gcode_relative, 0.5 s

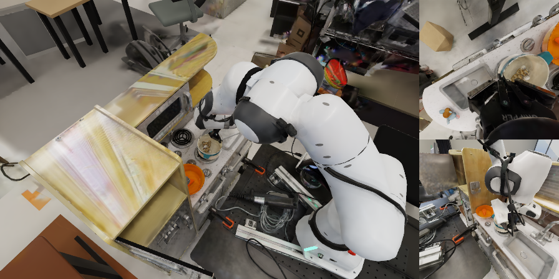R 534 -181 98, 0 7 -100, 44 90 6, 4. Camera 197 365 1027, 34 -46 -82, -81 -59 0

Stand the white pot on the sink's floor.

G91 G1 X9.4 Y-46.5 Z-2.0 A0.0 B0.2 C2.5 S0.0
